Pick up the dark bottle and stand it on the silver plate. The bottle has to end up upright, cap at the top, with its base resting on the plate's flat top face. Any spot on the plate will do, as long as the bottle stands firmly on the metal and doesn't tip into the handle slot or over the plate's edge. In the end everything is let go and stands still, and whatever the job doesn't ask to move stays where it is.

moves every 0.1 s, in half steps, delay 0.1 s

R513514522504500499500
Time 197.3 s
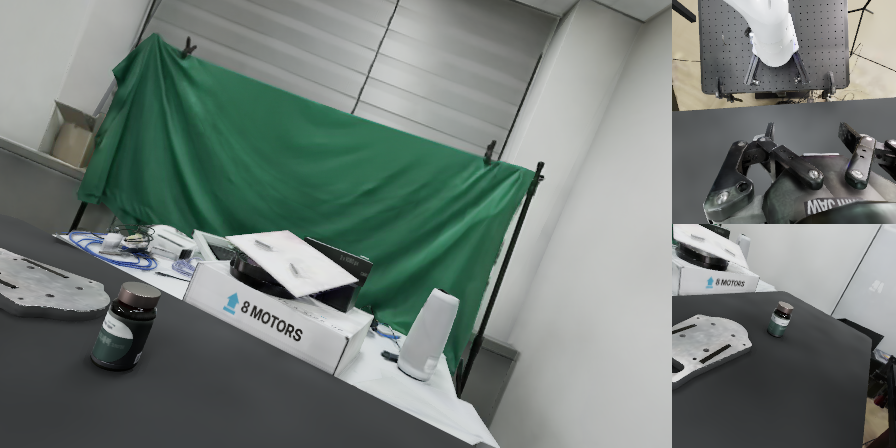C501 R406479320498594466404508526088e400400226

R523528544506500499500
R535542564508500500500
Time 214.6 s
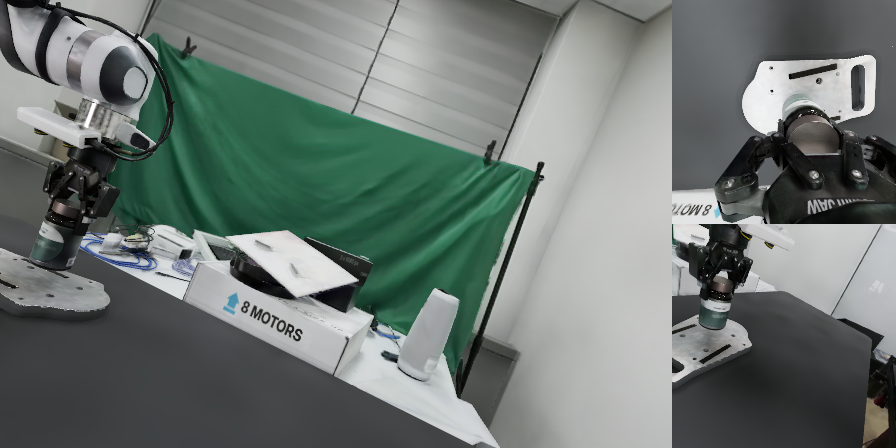C501 R392554419500600500403500526063e405430316

hold
hold
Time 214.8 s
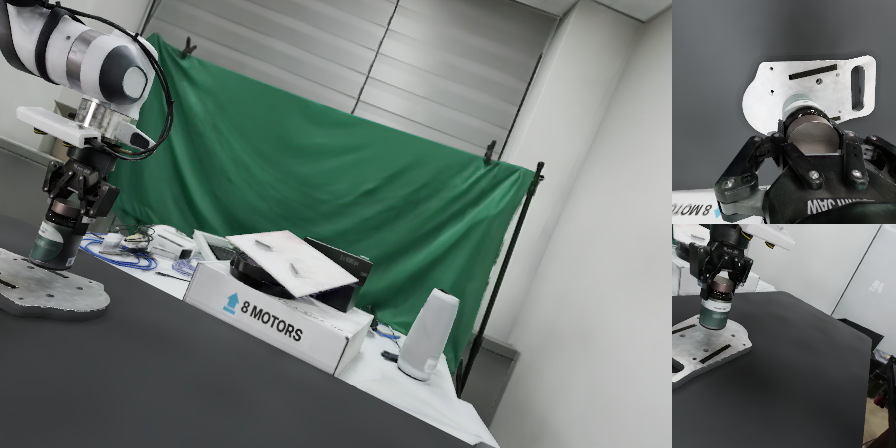C501 R392554419500600500403500526063e405430315

hold
R502506500
R502512498
R502514498
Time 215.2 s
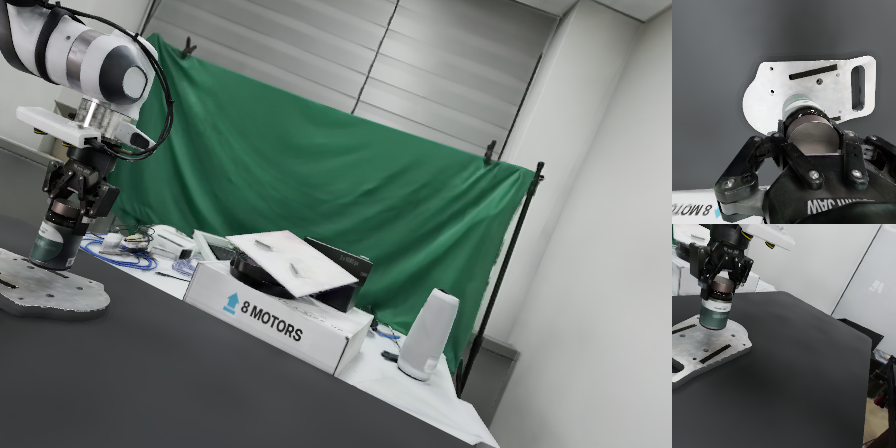C501 R392554419500600500403500526063e405430315

R502518498
R502522498
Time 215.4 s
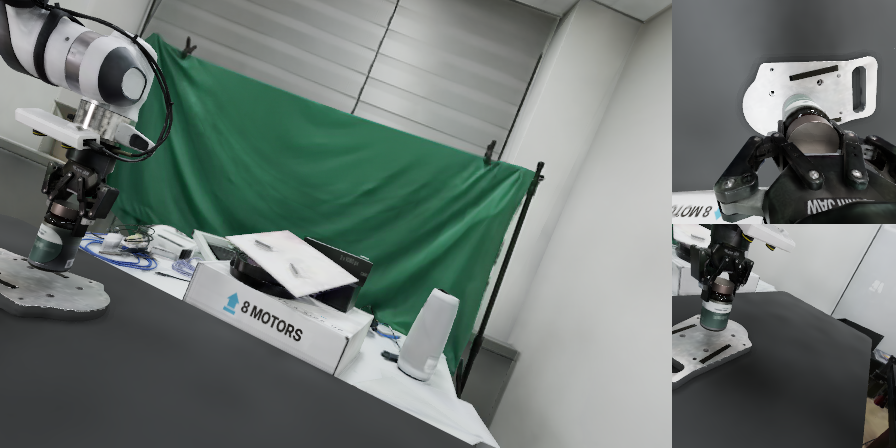C501 R392555418500600500403500526063e405430315

R502522500
R502524502
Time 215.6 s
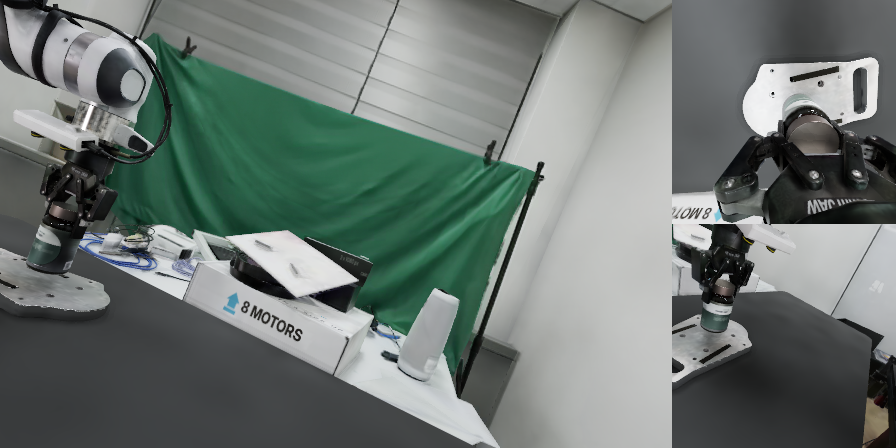C501 R392556417500600500403500526063e405430315

R503526504
R501526506
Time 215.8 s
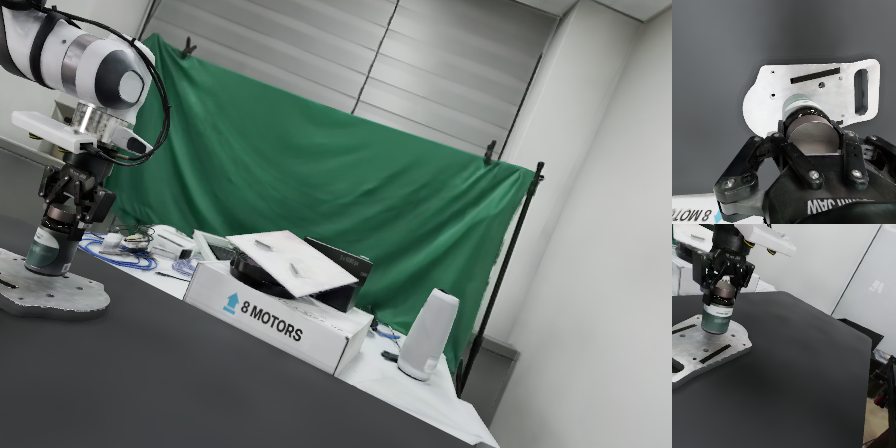C501 R392556417500600500403500526063e405430315

R502530508
R502532508
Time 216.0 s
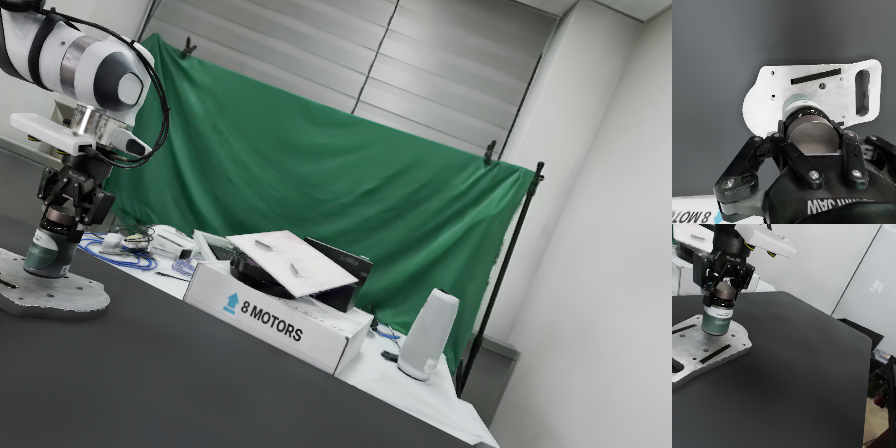C501 R392557417500600500403500526063e405430316

R502530510
R502532510
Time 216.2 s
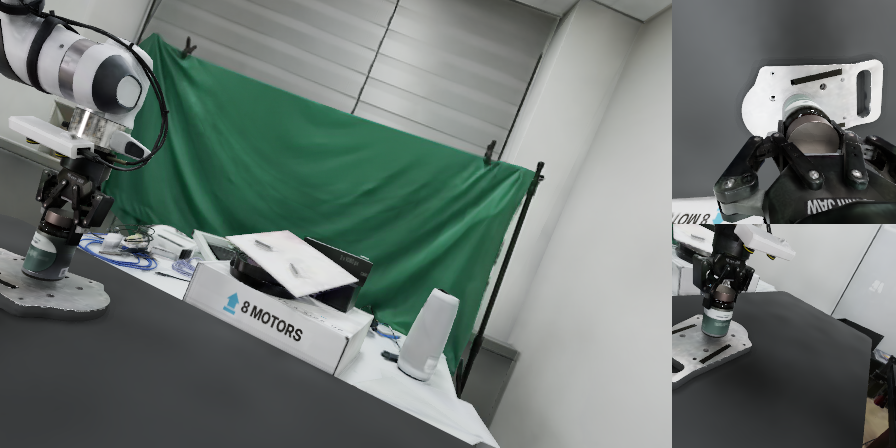C501 R392559416500600500403500526063e405431316

R502532510
R502530512
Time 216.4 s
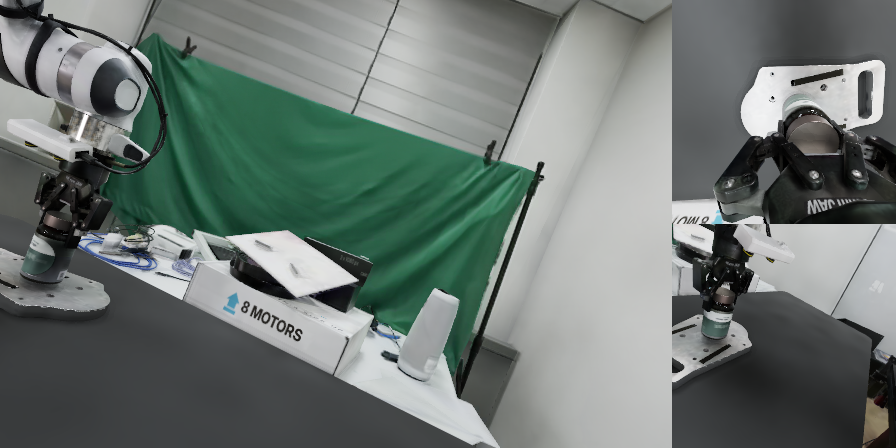C501 R392560416500600500403500526063e405432316

R502524512
R502520512
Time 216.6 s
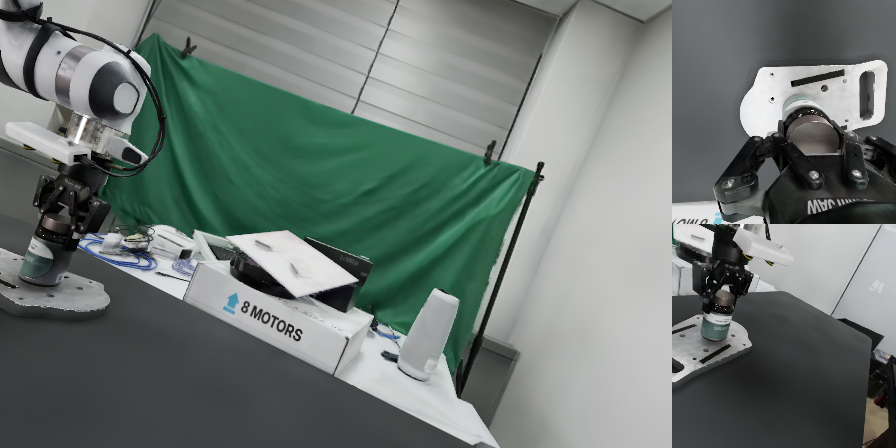C501 R392561416500600500403500526063e405432317

R502514512
R503512514
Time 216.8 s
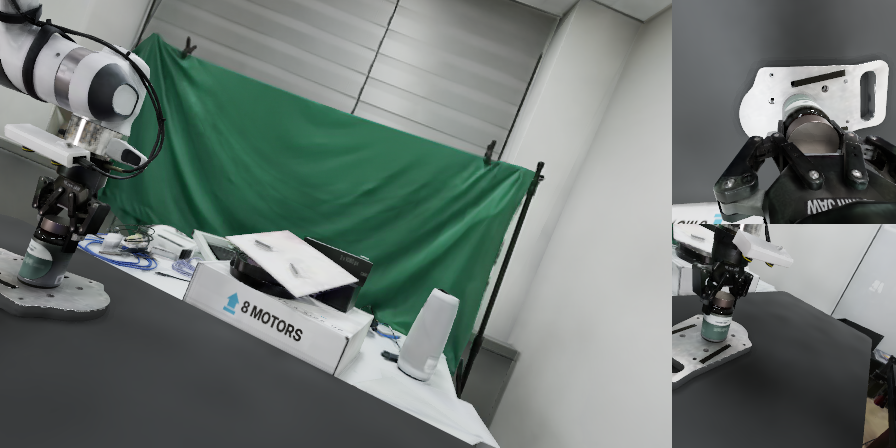C501 R392562416500600500403500526063e405432317

R503512514
R502514512
R502512512
R502512512
R500500500
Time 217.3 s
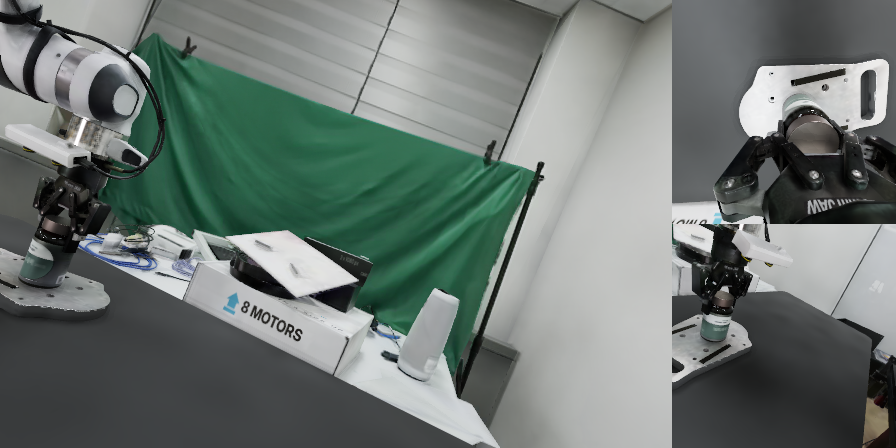C501 R392562417500600500403500526063e405433317

R500500500
hold
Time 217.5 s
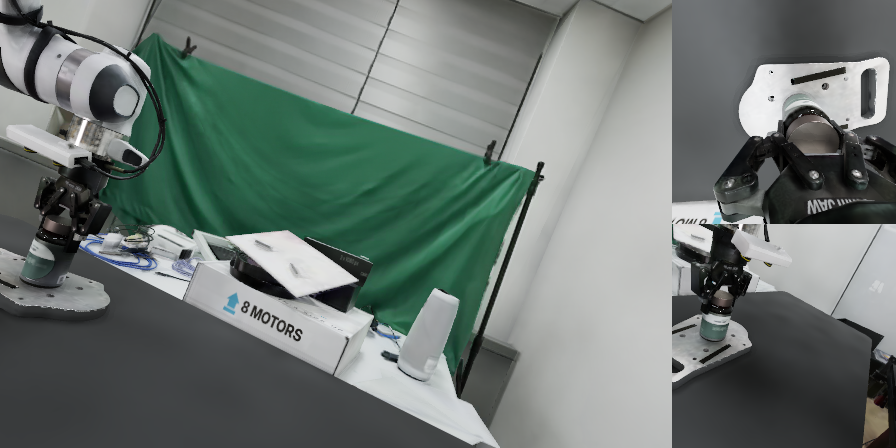C501 R392562417500600500403500526063e405433317

hold
R500500498500500500525
R500500498500500500525
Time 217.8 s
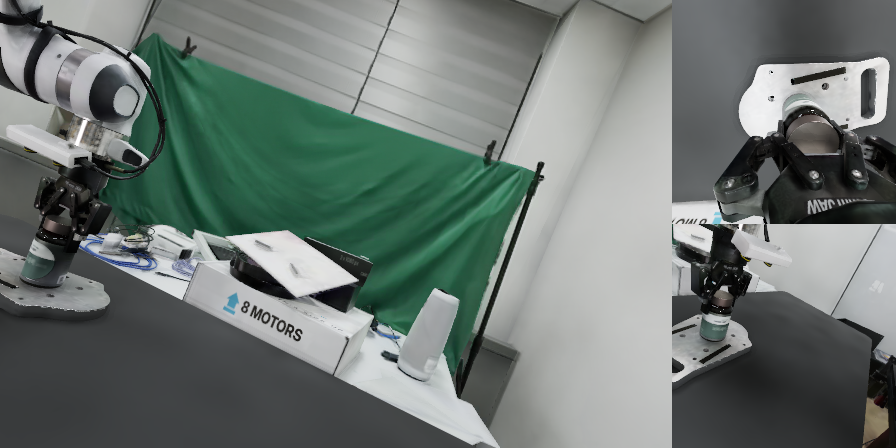C501 R392562417500600500403500526063e405433317

R500500498500500500525
R500500498500500500518
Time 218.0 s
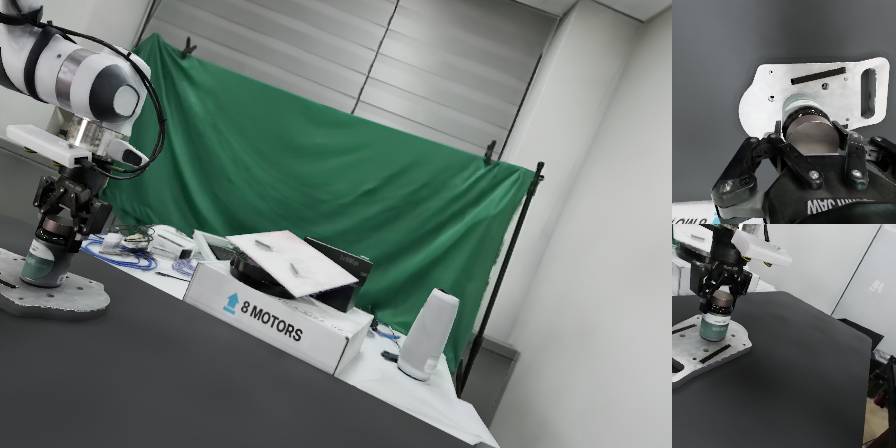C501 R392562417500600500403500526079e405433317

R500500498500500500509
hold
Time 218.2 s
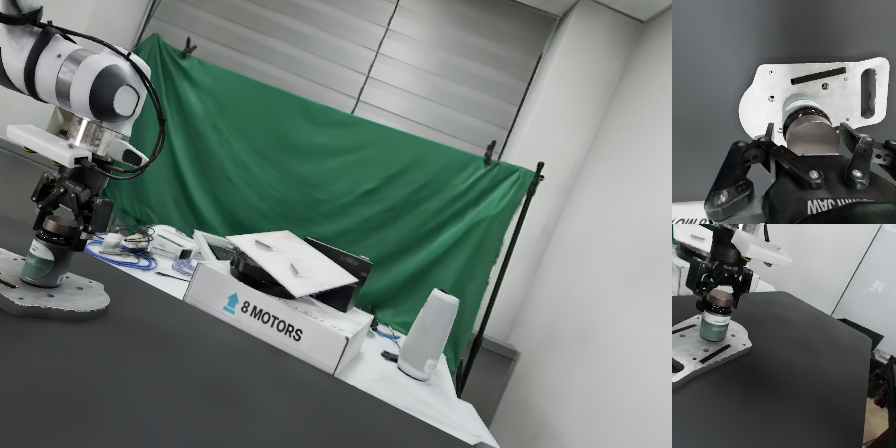C501 R392562417500600500403500526088e405433317

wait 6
R500482498
R500464498
R500434498
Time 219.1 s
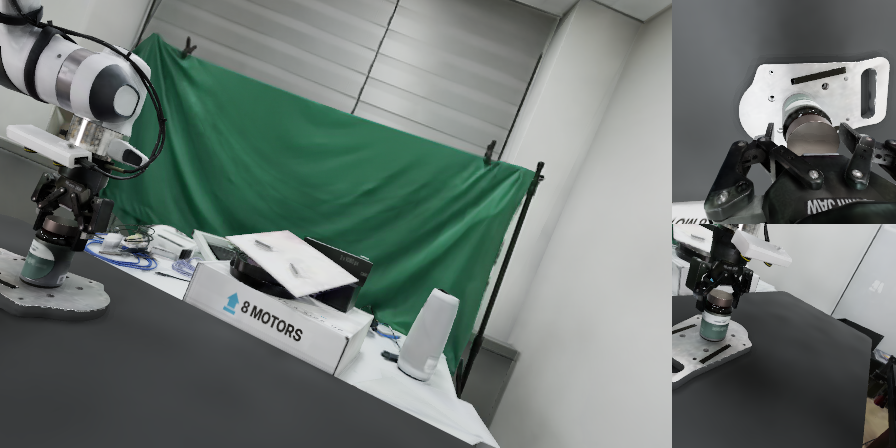C501 R392561417500600501403500526088e405433317

R499408496
R500386490
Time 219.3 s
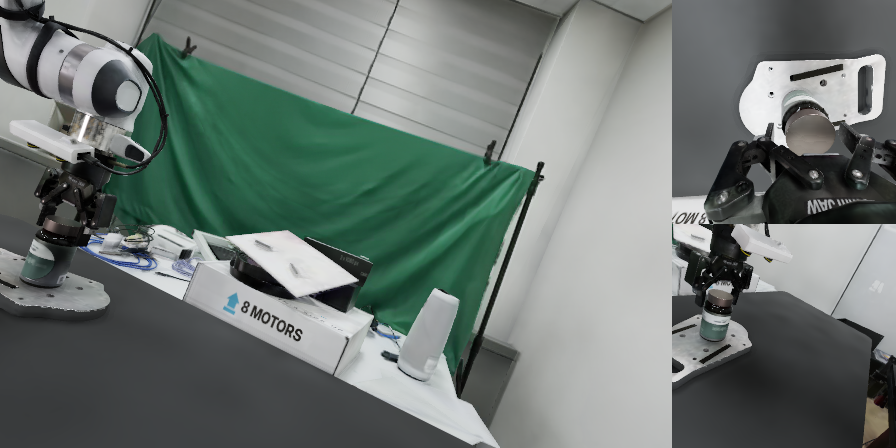C501 R392558419500600502403500526088e405431316

R499376484
R498384482
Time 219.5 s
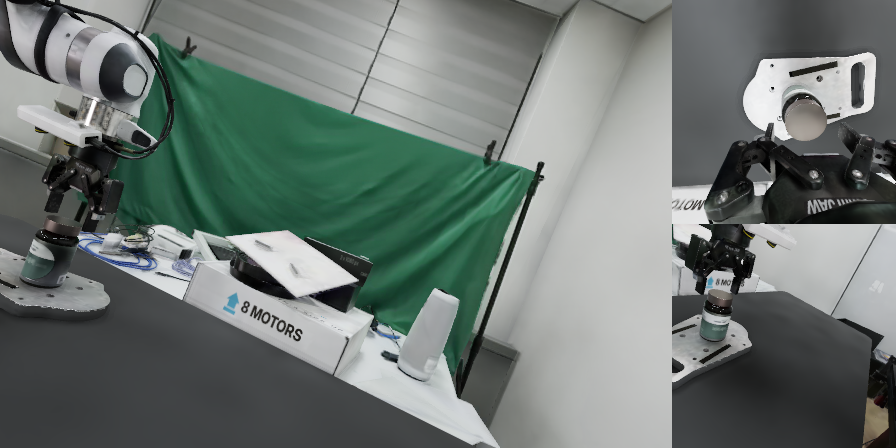C501 R393550419501600503403500526088e405428314

R496398480494500501500
R494434479495500503500
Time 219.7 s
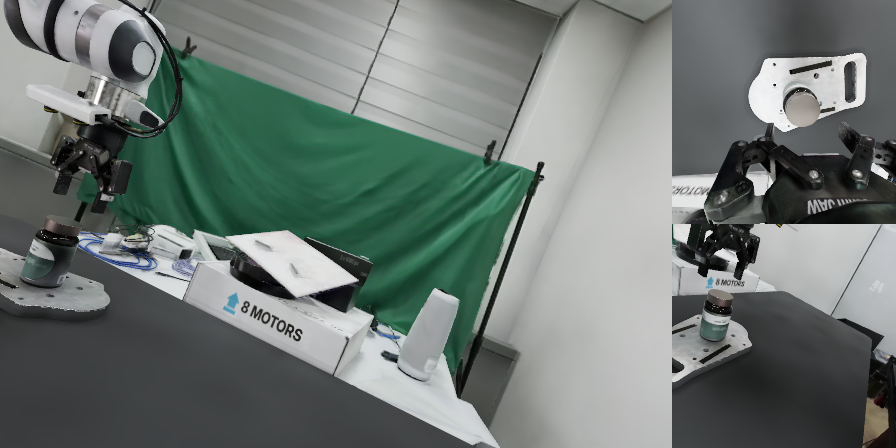C501 R393542420501600503403501526088e405424311

R492466481495500503500
R490488482495500505500
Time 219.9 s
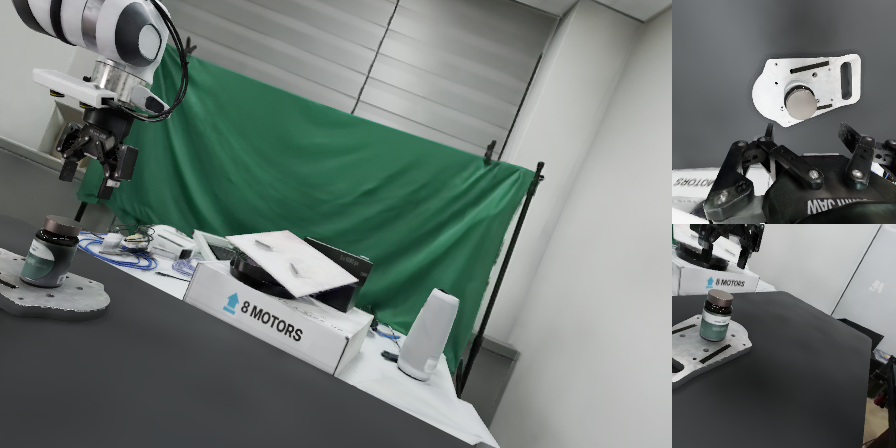C501 R393536419502600503403501526088e405422309

R490498482493500505500
R490498482493500505500
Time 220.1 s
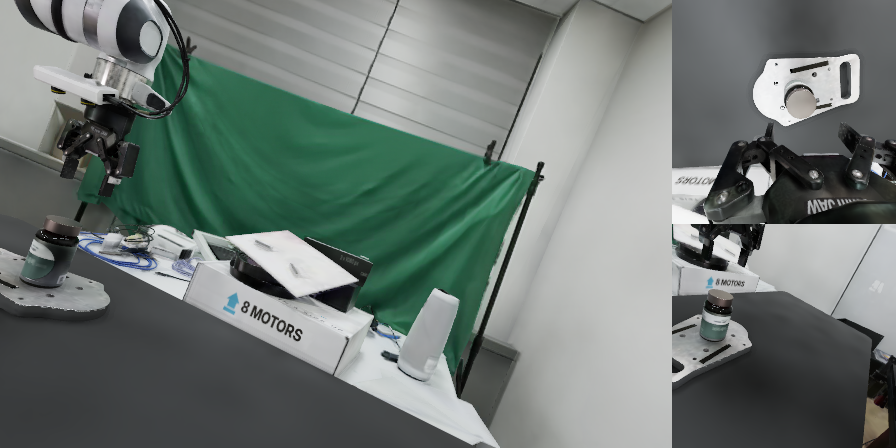C501 R393536419502600503403501526088e405422309

R491498484495500505500
R491496487
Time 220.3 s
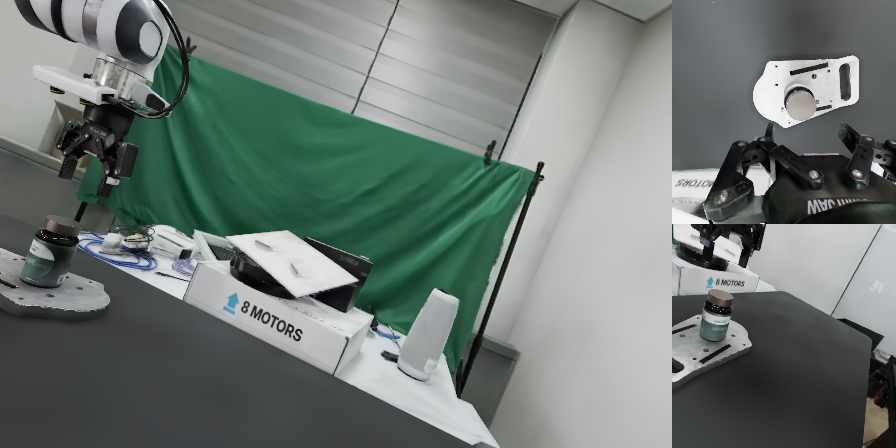C501 R393536418501600502404501527088e405422309

R494494491
R498494492
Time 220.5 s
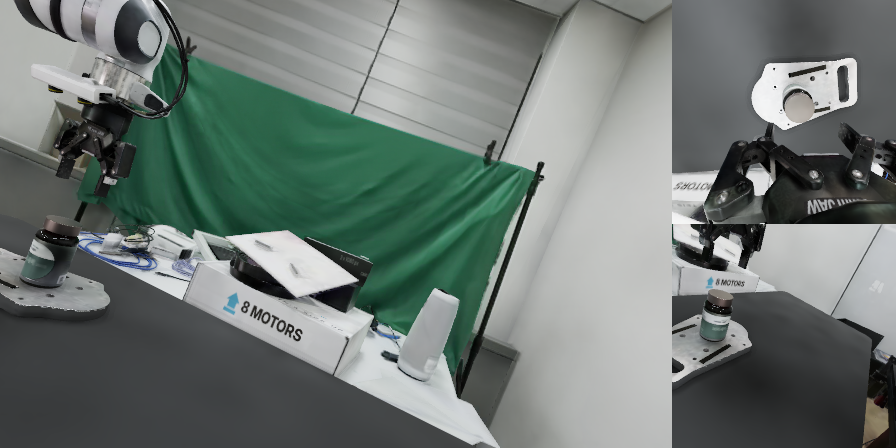C501 R392536418501600501404500527088e405422309

R501494496
R504496497
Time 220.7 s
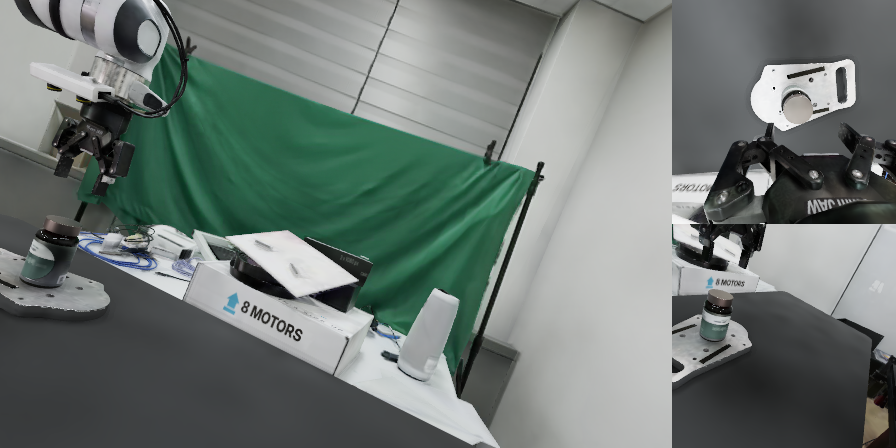C501 R392536417500600501404500527088e405421308

R504498497
hold
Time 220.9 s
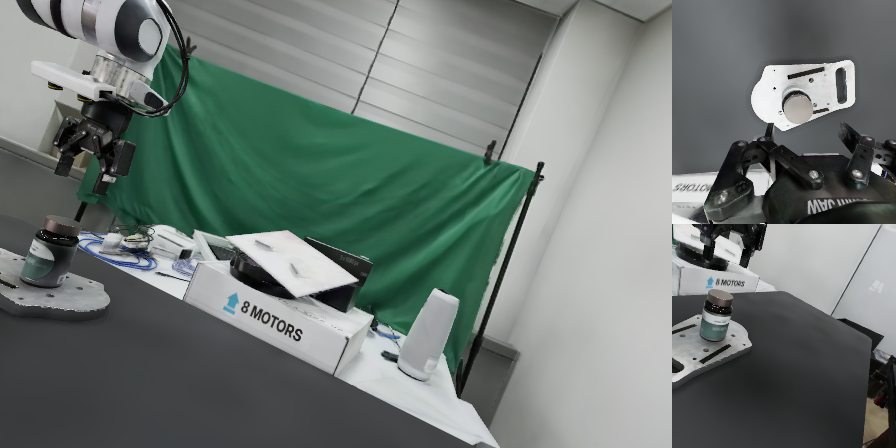C501 R392535417500600501404500527088e406421308

hold
hold
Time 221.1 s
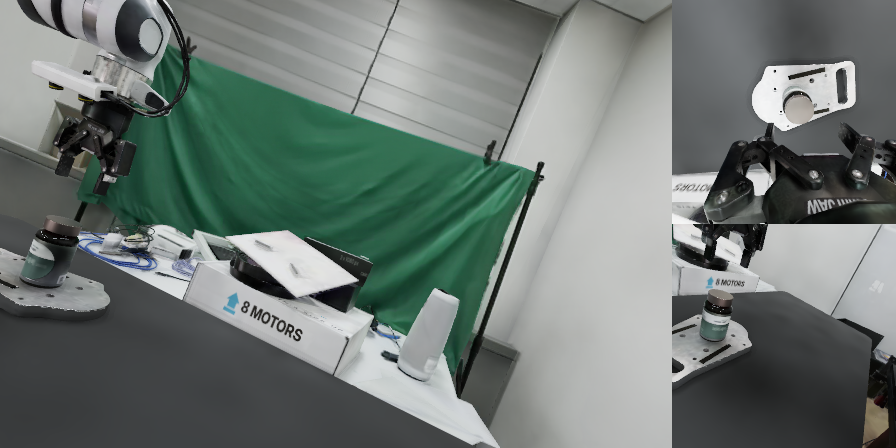C501 R392535417500600500404500526088e406421308

hold
hold
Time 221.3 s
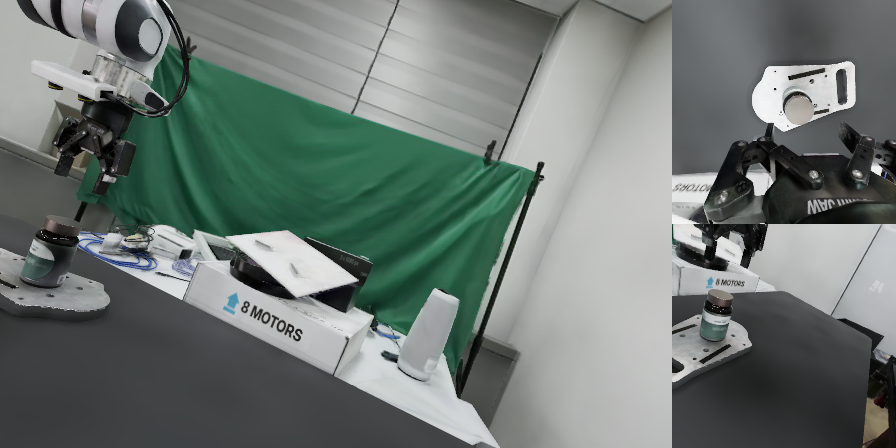C501 R392535417500600500403500526088e406421308

hold
hold
